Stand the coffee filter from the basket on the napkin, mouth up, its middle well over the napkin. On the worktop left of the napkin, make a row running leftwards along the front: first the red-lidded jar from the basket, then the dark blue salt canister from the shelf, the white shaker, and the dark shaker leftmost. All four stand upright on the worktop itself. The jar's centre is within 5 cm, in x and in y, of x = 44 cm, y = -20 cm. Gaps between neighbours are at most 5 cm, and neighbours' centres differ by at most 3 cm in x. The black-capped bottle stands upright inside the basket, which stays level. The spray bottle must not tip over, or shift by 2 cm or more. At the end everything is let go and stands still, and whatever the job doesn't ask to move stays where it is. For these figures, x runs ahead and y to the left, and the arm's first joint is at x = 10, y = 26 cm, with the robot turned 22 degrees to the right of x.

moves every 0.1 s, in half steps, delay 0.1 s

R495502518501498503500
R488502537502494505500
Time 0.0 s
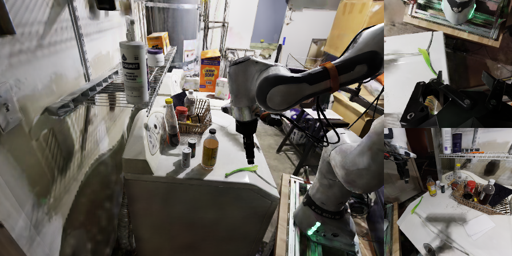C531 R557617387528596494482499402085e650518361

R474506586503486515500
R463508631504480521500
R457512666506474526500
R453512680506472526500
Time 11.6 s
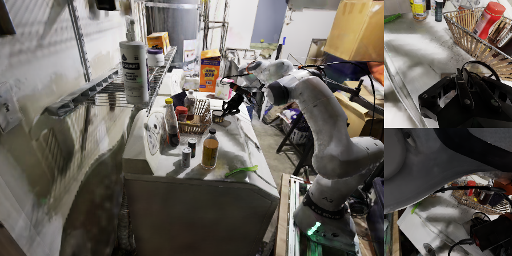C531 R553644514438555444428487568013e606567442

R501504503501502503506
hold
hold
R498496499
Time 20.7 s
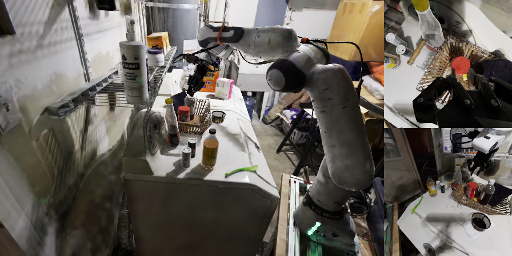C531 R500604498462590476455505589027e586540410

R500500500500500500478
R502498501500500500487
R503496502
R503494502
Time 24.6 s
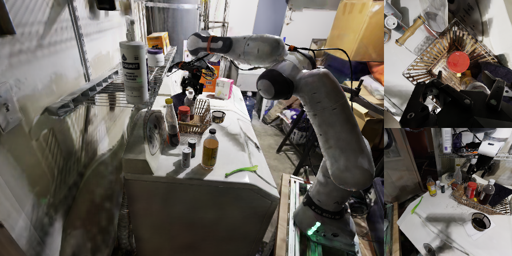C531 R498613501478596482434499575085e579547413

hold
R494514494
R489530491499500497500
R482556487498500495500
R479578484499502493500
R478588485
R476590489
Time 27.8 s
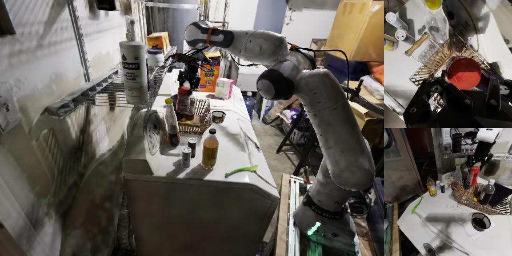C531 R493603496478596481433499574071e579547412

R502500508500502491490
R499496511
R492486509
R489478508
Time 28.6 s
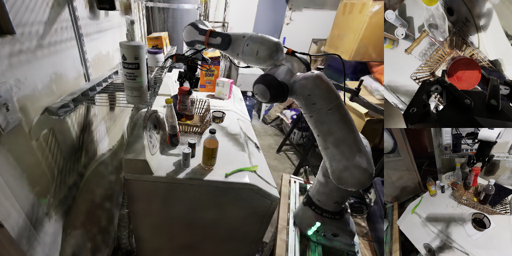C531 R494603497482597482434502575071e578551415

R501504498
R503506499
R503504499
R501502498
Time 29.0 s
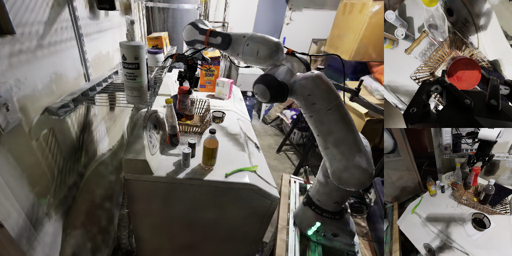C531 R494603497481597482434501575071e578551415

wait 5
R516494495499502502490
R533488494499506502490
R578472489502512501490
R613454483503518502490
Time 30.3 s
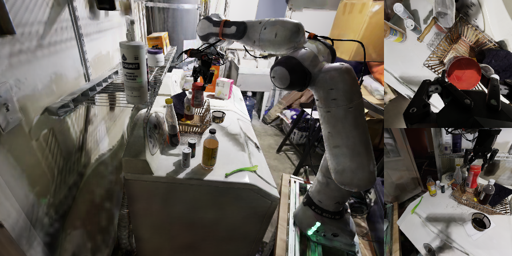C531 R515595498482597486443502582071e589535405

R669484453499534506490
R659516454501538507490
R622574459501540507490
R587620464501538507490
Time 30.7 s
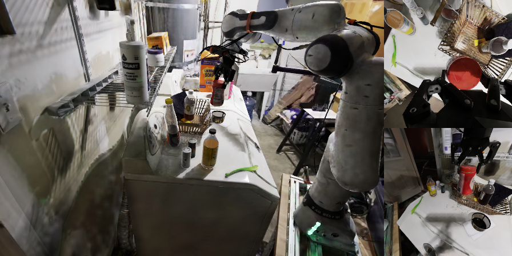C531 R541592495480597489458502591071e606522395

R548650472501534507490
R526662482502532505490
R514644492504528505490
R504622500503526506490
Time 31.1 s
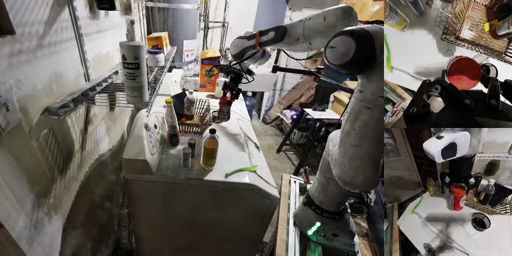C531 R550614490478597491471502596071e614519390

R500590509503520506490
R497570517503516506490
R494546522505510507490
R493530524505508507490
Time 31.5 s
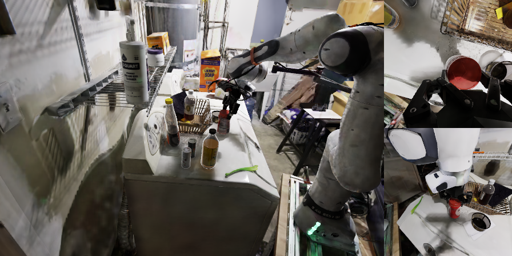C531 R551631487478597492478503597071e611520391

R492512526505506507490
R494500527505504507490
R494500527505504507490
R494500527505504507490
R494500527505504507490
R494500527505504507490
R494500527505504507514
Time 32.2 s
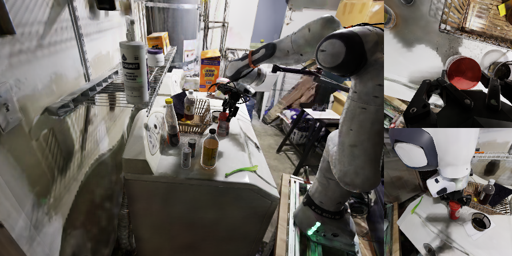C531 R551634487478597492479503598071e609520392

R494502527505504507514
R494502527505504507514
R497502526505504507508
R502502522504504505500
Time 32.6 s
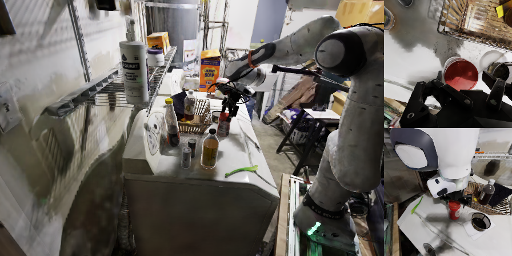C531 R550634488476597493479502598085e609520392

R505500516
R506500515
R505500512
R505500512
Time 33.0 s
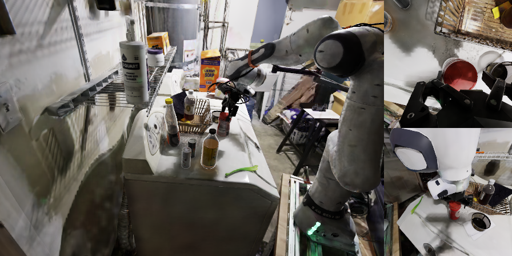C531 R550634489474596494481501598085e609521392

R503500511
R503500511
R504502509
R504502509
R503502506
R503502506
R503502506
R503502506
R503502506
R503502506
R503502506
R503502506
R503502506
R508486507
R511470509
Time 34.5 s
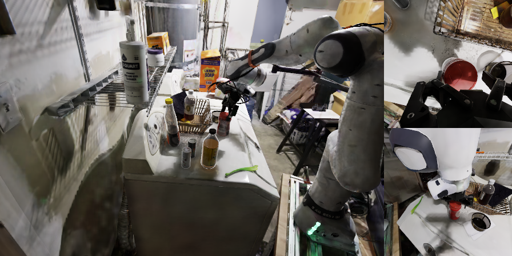C531 R550633490474596494481500598085e609521392

R517428498501498498500
R520390484
R504374431496490503500
R486374382493488505500
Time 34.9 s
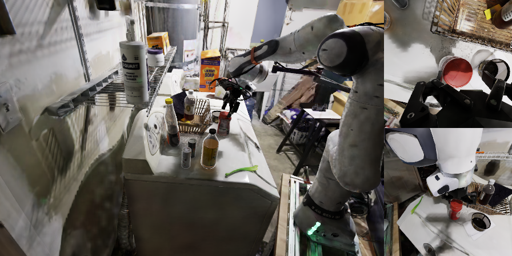C531 R551627492474597497480497598085e612520391

R470394341489486508500
R462418315489486508500
R461440304489484508500
R467452302492484507500
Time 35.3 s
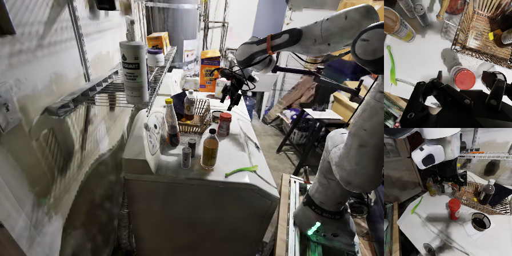C531 R544612476469595493472498596085e627516383

R470458304492484507485
R473462308494484506485
R474464318494486506483
R475468328497486505493
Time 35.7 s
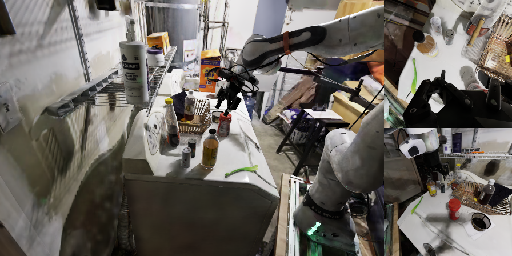C531 R535606450465593486463500593071e640516376

R482472352497490505491
R486476375497494505500
R495482407
R500486431498500503500
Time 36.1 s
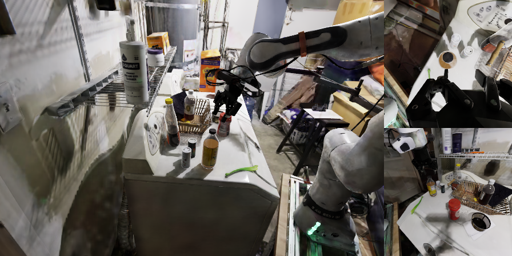C531 R530602430463591482455499590061e648518371

R505490455
R506494469
R507494476
R506496478497504498500
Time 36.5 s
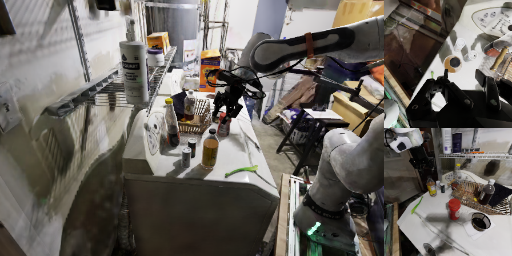C531 R530602426462591482454498589061e651518370

R506494478497504498500
R506494478497504498500
R506494481
R508496486
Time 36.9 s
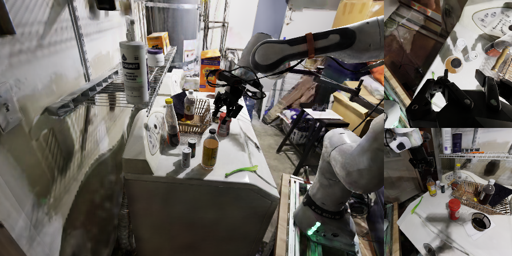C531 R529601424462591482455499589061e652519370

R507498492
R506500497
R505500498
R504502500
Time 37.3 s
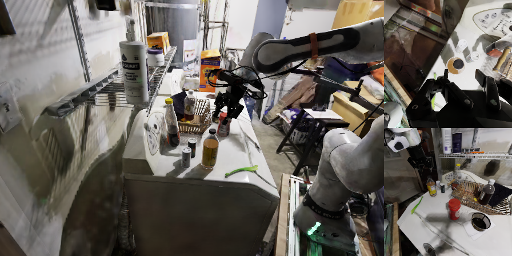C531 R530601423461590482456500590061e653519369

hold
hold
R500500504
R500500504
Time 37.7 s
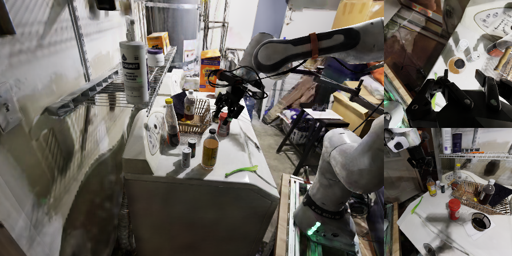C531 R530601422462591481456500590061e653519369

R500500504
R500500504
R500500504
R500500504
R490518501
R480534498
R470560492
R459582488
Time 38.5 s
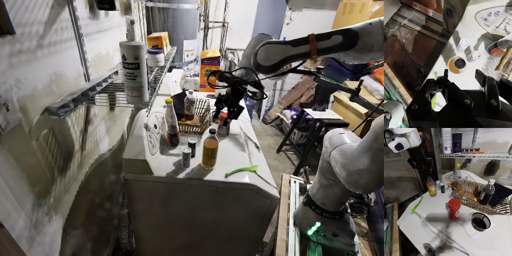C531 R530603422463591481455501589061e652519370

R459578488
R463564488
R473538494499502506500
R480518498500502509500
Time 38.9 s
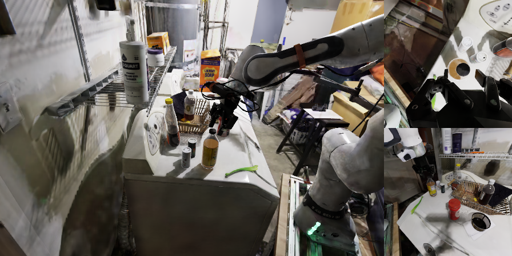C531 R526613420466592482456501590061e646517372

R487508499500500509500
R488504498500500509500
R488504498500500509460
R488506498500500509460
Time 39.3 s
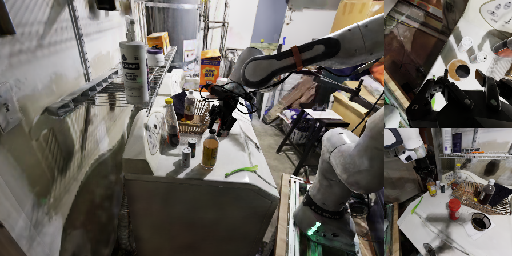C531 R525614421466592482456501590059e645517373

R490506497501500507460
R495506497500500504460
R497488498499498502462
R498470499499498502470
